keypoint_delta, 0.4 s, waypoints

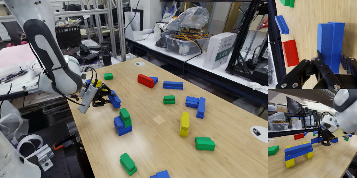R -142 459 599, 72 60 36, -53 80 -26, 38. Camera 508, -3 56 83, 100 5 0

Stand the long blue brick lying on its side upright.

R501519508484524489526463511
